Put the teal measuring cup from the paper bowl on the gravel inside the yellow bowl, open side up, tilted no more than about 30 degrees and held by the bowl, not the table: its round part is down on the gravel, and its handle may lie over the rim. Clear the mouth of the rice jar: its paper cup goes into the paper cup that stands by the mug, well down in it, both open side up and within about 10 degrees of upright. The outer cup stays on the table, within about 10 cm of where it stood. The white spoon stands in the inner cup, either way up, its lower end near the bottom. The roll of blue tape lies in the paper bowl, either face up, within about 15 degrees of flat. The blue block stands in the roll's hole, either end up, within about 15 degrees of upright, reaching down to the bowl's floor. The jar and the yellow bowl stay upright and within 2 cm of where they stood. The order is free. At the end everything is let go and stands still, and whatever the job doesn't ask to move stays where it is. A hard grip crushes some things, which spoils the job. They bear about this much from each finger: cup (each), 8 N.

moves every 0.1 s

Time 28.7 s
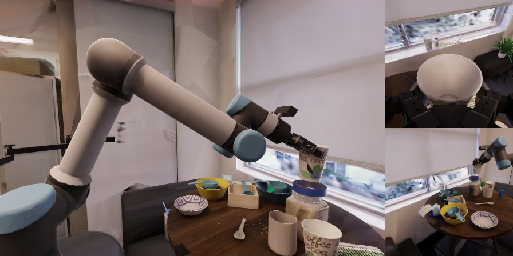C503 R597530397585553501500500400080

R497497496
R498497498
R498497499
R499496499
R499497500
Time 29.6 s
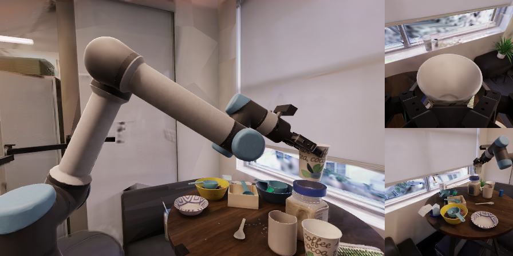C503 R596529397585553501500500400080

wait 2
R499502497
R497502493500501500500
R493504483500502499500
R490505474500503498500
R485509463499504497500
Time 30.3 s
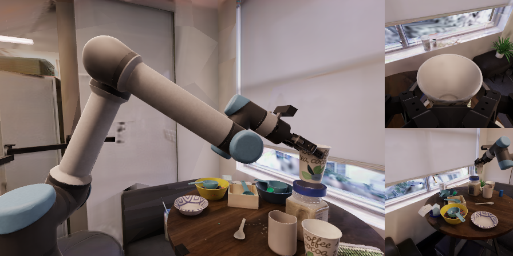C503 R595530393585552499499500400080

R482513455499505496500
R480521452499505496500
R480527450500505496500
R480533451500504496500
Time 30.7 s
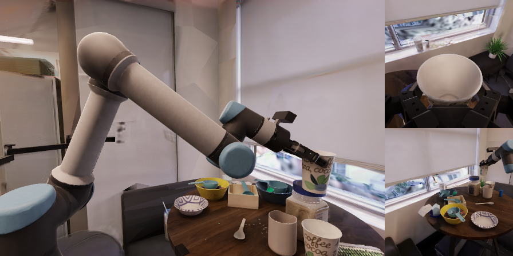C503 R591534384587550496495500400080

R481537453500504496500
R483537457500503497500
R484538461500503497500
R488532469500502498500
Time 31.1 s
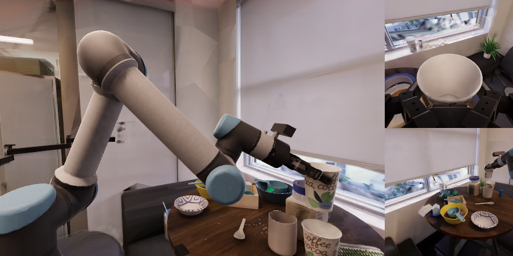C503 R586542372588546493492500400080

R491526476
R494519484
R497513491
R498509495
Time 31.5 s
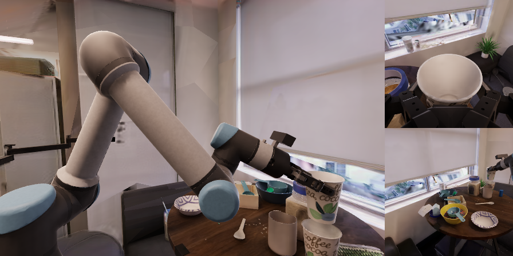C503 R584546367589545492491500400080

R499507498
R500506499
R500506499
R500505499
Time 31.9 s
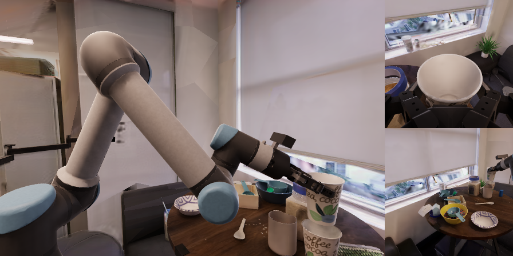C503 R584547367589545492491500400080

R500504499
R500502500
hold
hold
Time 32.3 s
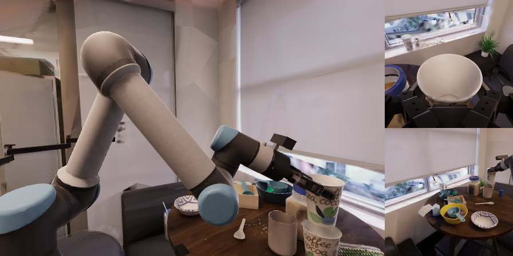C503 R584548367589546492491500400080

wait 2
R500501500
R500503500
R500511500
R500518501
R500529501
R500537501
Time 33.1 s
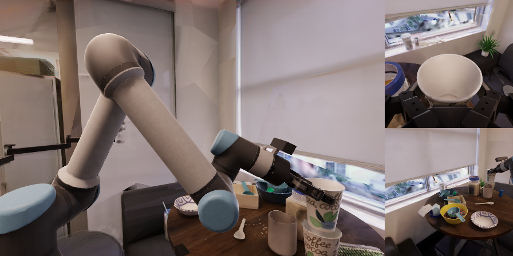C503 R584552367589546492491500400080

R500542502
R499544502
R499540502
R499537502
